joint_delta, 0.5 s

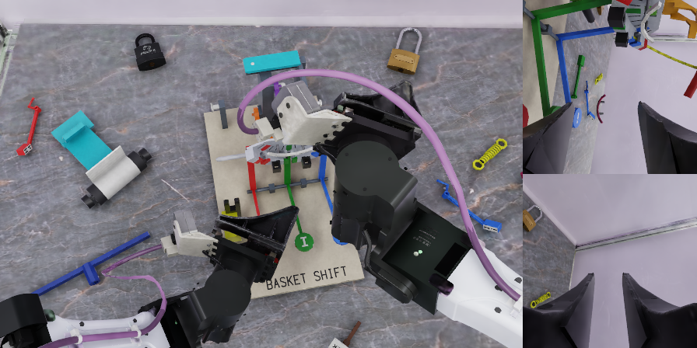R joints 48 77 61 9 56 -64, 355 -145 346, 99 -13 -7, 2 -36 93, 26. L joints -63 93 27 51 -41 -94, 264 -18 141, 92 -34 -21, 15 -17 97, 60. Camera 5 6 868, 42 1 -91, 0 -100 -1

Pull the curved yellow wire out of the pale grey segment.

R343378449367118658501 L500500500500500500501
